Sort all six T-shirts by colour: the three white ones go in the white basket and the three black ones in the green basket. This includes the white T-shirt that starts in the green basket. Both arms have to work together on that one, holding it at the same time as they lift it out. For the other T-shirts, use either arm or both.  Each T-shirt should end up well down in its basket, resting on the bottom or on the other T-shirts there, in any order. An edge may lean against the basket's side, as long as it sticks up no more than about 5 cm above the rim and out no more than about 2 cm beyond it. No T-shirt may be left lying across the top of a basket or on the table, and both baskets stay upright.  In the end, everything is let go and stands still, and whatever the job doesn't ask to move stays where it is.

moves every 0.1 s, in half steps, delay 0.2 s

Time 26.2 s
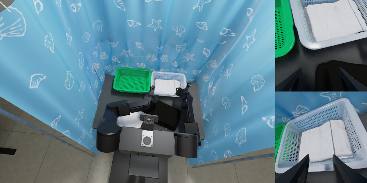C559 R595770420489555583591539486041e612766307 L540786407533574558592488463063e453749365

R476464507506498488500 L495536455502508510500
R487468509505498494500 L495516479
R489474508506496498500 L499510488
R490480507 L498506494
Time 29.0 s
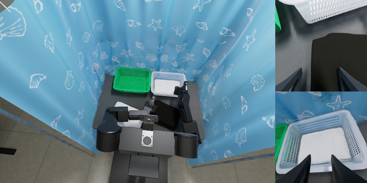C559 R591764419495553585595529487036e613765310 L538801394530575559589499455063e453755359

L496518505
L500500500500500500500
hold
hold
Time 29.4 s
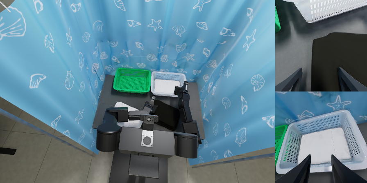C559 R591764419495553585595529487036e613765310 L538802395531574559589499455063e453756358

hold
L501508502500500500460
L501512502500500500460
L500514500500500500460
L498514501498498501471
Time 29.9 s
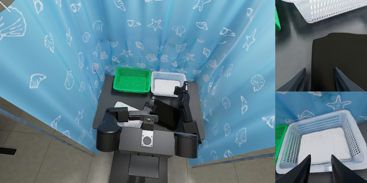C559 R591764420495553585595529487036e613765310 L538802395531574560589499455039e453756358

L499512498496500501487
L499508498497500500492
L499510498497498500492
L499510498498498501492
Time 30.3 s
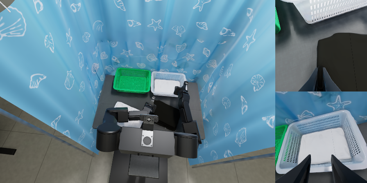C559 R591764419495553585595529487036e613765310 L538803395532573560589499455009e453756358

L499510498
L499508498
L497508500
L497506500
L497506500
L499504498
L499504498
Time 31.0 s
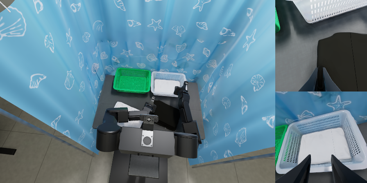C559 R591764419495553585595529487036e613765310 L538803395531573560589499455009e452756358

L499504498
L497492500496500498492
L497480500497502495492
L500448500494506487492
L500418503490508482492
L502380510492510474492
L512350521494512467492
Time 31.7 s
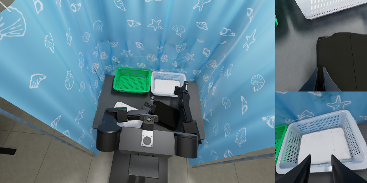C559 R591764419495553585595529487036e613765310 L536801393534578552589491454009e449755358

L516340516496512466492
L514342512494510467492
L522342504494512467492
L527340500495510469492
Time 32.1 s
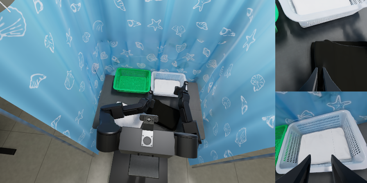C559 R591764419495553585595529487036e613765310 L538783393549577541583472452009e442750361

L531340493495510469492
L538338488496510466492
L537336486496510466492
L528336490496508466492
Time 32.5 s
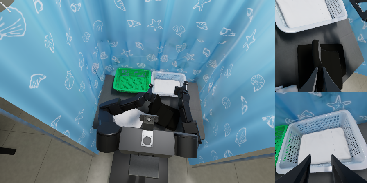C559 R591764419495553585595529487036e613765310 L541761392563572528575453454009e441746364

L503338505497504468492
L489340512497502468492
L471348535500494473492
L461352552504488475492
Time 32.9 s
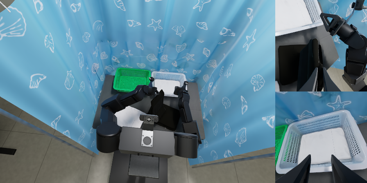C559 R591764419495553585595529487036e613765310 L543737390576563517563434459009e444742368

L453374577510482483492
L445400599514474492492
L441436615517468503492
L440452620519466509492
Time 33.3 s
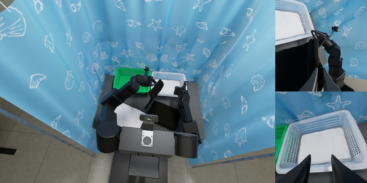C559 R591764419495553585595529487036e613765310 L536716401582553521557426465009e443735371

L447466616519466513492
L452470609521466517492
L457470606520466518492
L459470605518468519492
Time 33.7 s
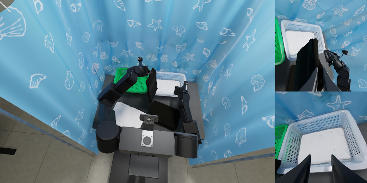C559 R591764419495553585595529487036e613765310 L526713423570557543570433474009e439726375

L462466602517468517492
L468466601517470517492
L476466578515478514492
L489464557511484509492
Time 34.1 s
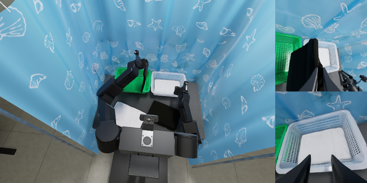C559 R591764419495553585595529487036e613765310 L517713443550561561583445487009e440718378

L492462527511492505492
L494460512511498502492
L498458501512502499492
L501458502512502499492
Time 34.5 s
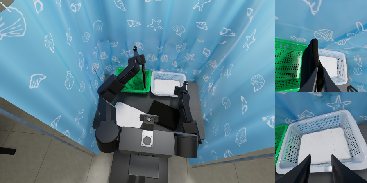C559 R591764419495553585595529487036e613765310 L513715453539564566587451495009e442713380

L501458502510502500492
L500460500510500500492
L500456500512500499492
L501456502512502499492
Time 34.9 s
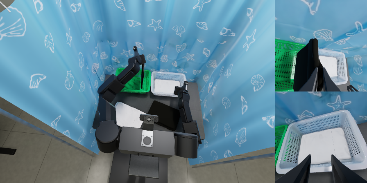C559 R591764419495553585595529487036e613765310 L514714453540563566587451495009e442713380

L502464499509502499492
L499476498
L497488500
L497494502
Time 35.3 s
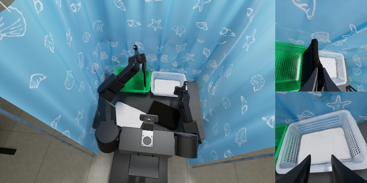C559 R591764419495553585595529487036e613765310 L514710453540561568587451492009e442711380

L498494501
hold
hold
hold
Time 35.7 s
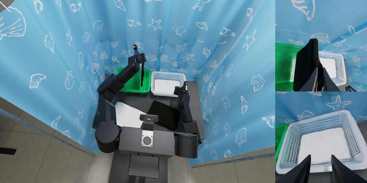C559 R591764419495553585595529487036e613765310 L514710453540561569587451492009e442711380

hold
hold
hold
hold
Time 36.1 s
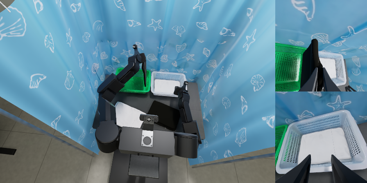C559 R591764419495553585595529487036e613765310 L514709453541560569587451492009e442711380

hold
hold
hold
hold
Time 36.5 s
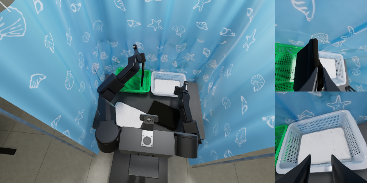C559 R591764419495553585595529487036e613765310 L514709453541560569587451492009e442711380

hold
hold
hold
hold
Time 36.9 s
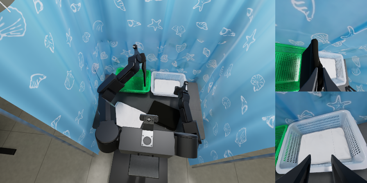C559 R591764419495553585595529487036e613765310 L514709453541560569587451492009e442711380

L502522503
L503544505498502501492
L526578506492504503492
L546610510486504505492
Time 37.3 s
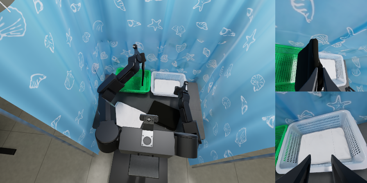C559 R591764419495553585595529487036e613765310 L514709454541559570587451491009e443712380

L568614511483504504492
L585606506485506503492
L557582504488504504492
L522566504490502502492
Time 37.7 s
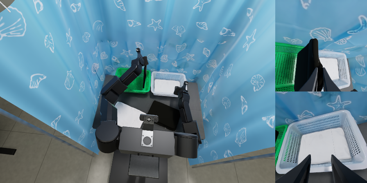C559 R591764419495553585595529487036e613765310 L521722456541562567587452490009e448717380

L503556505492500503492
L499556506491500501492
L476562504493500507492
L449570504493498515492
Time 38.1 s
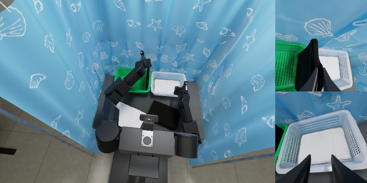C559 R591764419495553585595529487036e613765310 L526730458541564565588454490009e452720380

L427576504496498522492
L419576506498498526492
L427578500496500529492
L433576498499500533492
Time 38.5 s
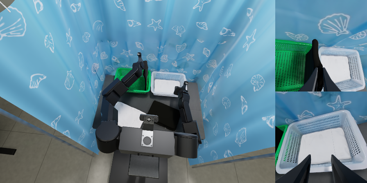C559 R591764419495553585595529487036e613765310 L517739460535568564592462490009e448721379

L431582499498500536492
L422588501498500538492
L415596501498498538492
L408602501496496539492
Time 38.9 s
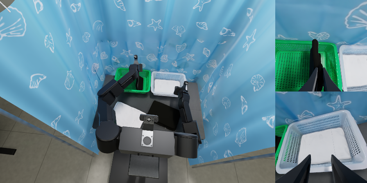C559 R591764419495553585595529487036e613765310 L502750461517572567599487489009e440720377

L408608501495496538492
L411606501496496537492
L413614498495496535492
L416618495496496532492
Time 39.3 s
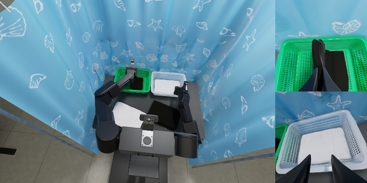C559 R591764419495553585595529487036e613765310 L486764464498572569599513490009e436721376

L419616496495496531492
L421616495493496529492
L427608493495494528492
L436608489493494525492
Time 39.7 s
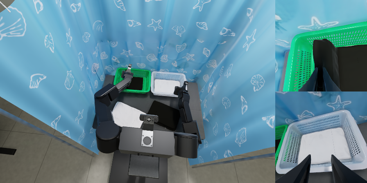C559 R591764419495553585595529487036e613765310 L475778465486570570595530490009e436725375

L460598484492498520492
L475582486494500516492
L484560487495500511492
L484548487494498509492
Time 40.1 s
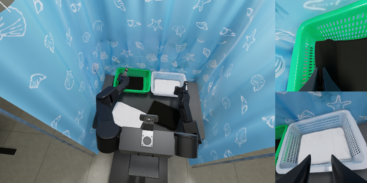C559 R591764419495553585595529487036e613765310 L463792466474566571589544492009e439728374

L492538486493500505492
L503534483494500502492
L506530484
L507532483
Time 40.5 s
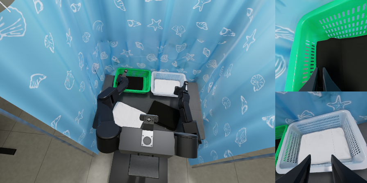C559 R591764419495553585595529487036e613765310 L460794467471565570588547493009e440730374

L506530484
L507530485
L505526487
L504516492
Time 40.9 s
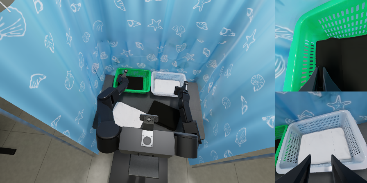C559 R591764419495553585595529487036e613765310 L460795466471565570588547493009e440730374

L502508496
L500506497
L503504498
L503504498
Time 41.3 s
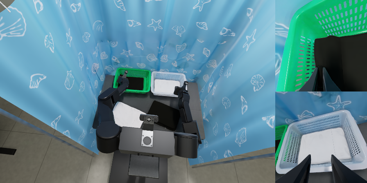C559 R591764419495553585595529487036e613765310 L460797465471566569588547493009e441731373

L503504498
L503504498
L503504498
L503504498
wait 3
L497496502
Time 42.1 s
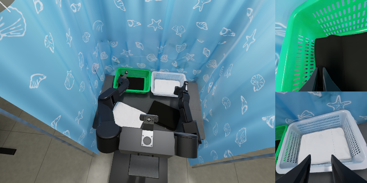C559 R591764419495553585595529487036e613765310 L461798465471566569588547492009e442731373

L497496502
L497494502
L497494502
L497496502
L497496502
L497492502501500502514
L498490504501500502512
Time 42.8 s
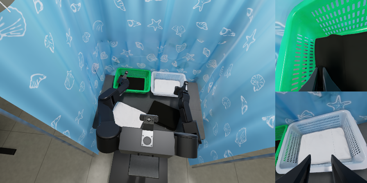C559 R591764419495553585595529487036e613765310 L461798464471566569588547492009e441731373

L516456499500500490518
L534424493501500480509
L551388493504504471510
L557372494507504468506
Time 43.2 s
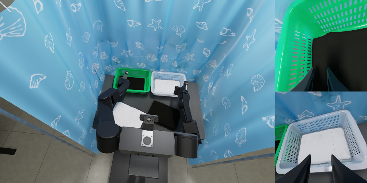C559 R591764419495553585595529487036e613765310 L463797462472570566589544491025e440731373

L576392476507506471510
L589420457504508475508
L598454438503510481512
L593474427504508485508
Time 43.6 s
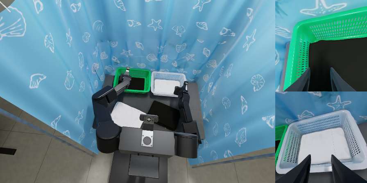C559 R591764419495553585595529487036e613765310 L474779457486573566596527491036e432726372

L592496419501510487512
L598502417501512487508
L605502417502514489510
L604506415502516489506
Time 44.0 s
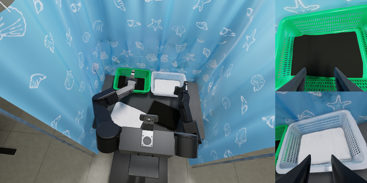C559 R591764419495553585595529487036e613765310 L489775444495574567598517489050e432729371

L596518413500516490507
L588526414499514488505
L584532414500516490505
L583536413500516490500
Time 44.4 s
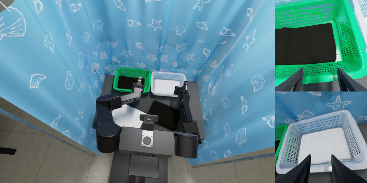C559 R591764419495553585595529487036e613765310 L507778428505574567598510482060e439736370

L576542413500516493500
L574546414500518493500
L570548415498516494500
L568550416498516494500
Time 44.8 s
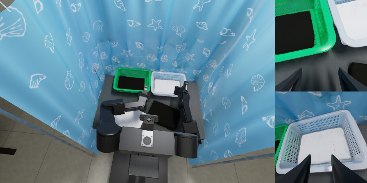C559 R591764419495553585595529487036e613765310 L522787412516574565596505472063e445746365

L563542426500514493500
L553538436498512494500
L535524459499508496500
L520514476
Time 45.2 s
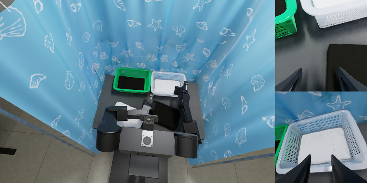C559 R591764419495553585595529487036e613765310 L534797396525574562593500463063e452755359

L508506494
L503502500
hold
hold
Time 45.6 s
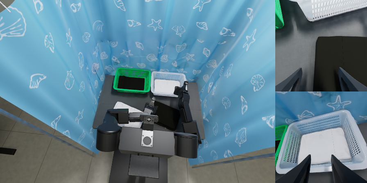C559 R591764419495553585595529487036e613765310 L538799391528574560591498460063e454758357

hold
hold
hold
hold
hold
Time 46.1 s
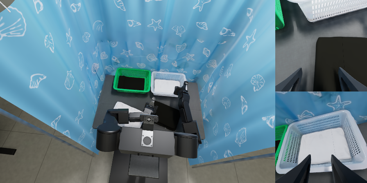C559 R591764419495553585595529487036e613765310 L538799391528574561592498460063e454758356

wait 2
L500504500
L500510500
L500514500
L500514500
L498514501
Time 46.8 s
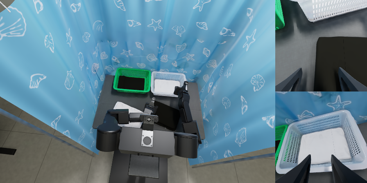C559 R591764419495553585595529487036e613765310 L538801391528573562592499460063e454759356

L498510504
L497514502
L500514503
L498514501
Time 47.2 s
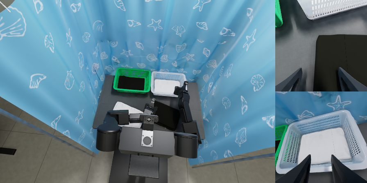C559 R591764419495553585595529487036e613765310 L538803391528573562591499460063e454760355

L500514500
L498514501
L498514501
L497514500
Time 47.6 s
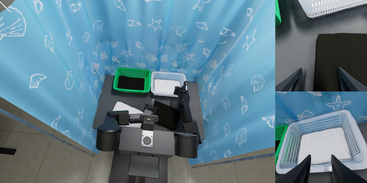C559 R591764419495553585595529487036e613765310 L538805392528573563591500459063e454761353

L498514501
L498516501
L500500500500500500500
L500500500
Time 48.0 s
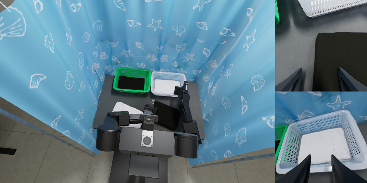C559 R591764419495553585595529487036e613765310 L538806392529572563591499459063e454762352

hold
hold
L500506500500500500460
L500512500500500500460
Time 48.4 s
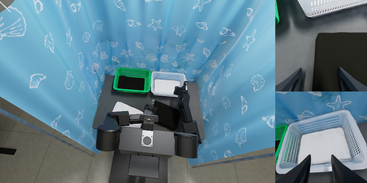C559 R591764419495553585595529487036e613765310 L538806392529572563591499459063e454762352

L497514500498500501460
L496512498497500500471
L499508496497500500486
L498508494496500501492
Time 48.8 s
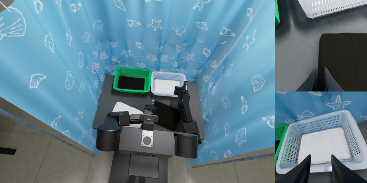C559 R591764419495553585595529487036e613765310 L538807393529571564591500460012e455762352

L499506496497500500492
L499506496497500500492
L499506496
L499506496
L499506496
L498506497
L499506496
L499494496496502498492
L498482497494502495492
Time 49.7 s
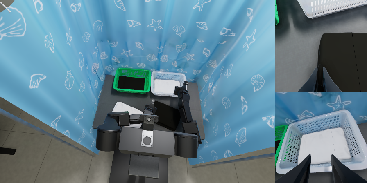C559 R591764419495553585595529487036e613765310 L539807393529571564591499460009e454762352

L497450495491506487492
L499416498492510479492
L495378511492510471492
L499356516493512469492
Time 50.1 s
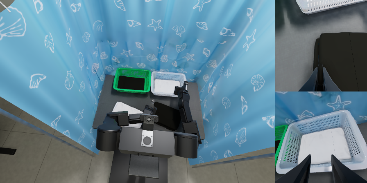C559 R591764419495553585595529488036e613765310 L539805389534575557590491457009e452761352

L503346515493512466492
L505348511491510467492
L516350501491510470492
L527348493493512469492
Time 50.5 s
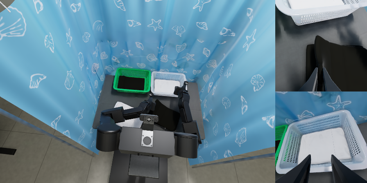C559 R591764419495553585595529488036e613765310 L540783388553573544582468453009e444757355

L534346489491512467492
L539346482490512468492
L526342489491514470492
L510344498491514470492
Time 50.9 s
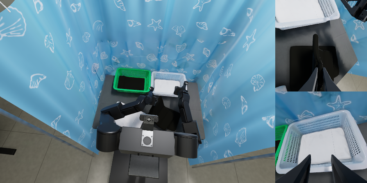C559 R591764419495553585595529488036e613765310 L545757384570566527570445454009e444753359

L481348521492510471492
L466352531490510472492
L449358567496500476492
L442368595497492482492
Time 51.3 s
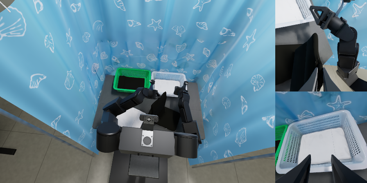C559 R591764419495553585595529488036e613765310 L545735383582557510555429456009e446748364

L438406624503476493492
L437436640510464500492
L441466632513460508492
L447476623515460511492e472444522
